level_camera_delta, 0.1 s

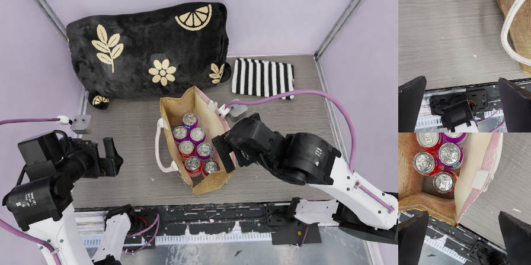R 93 589 184, -35 78 52, 84 2 54, 82. L -278 612 160, 12 77 63, 99 -12 -5, 86. Camera 910, -1 93 37, 100 2 0

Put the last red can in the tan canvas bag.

R513485512518493510502 L500500500500500500500
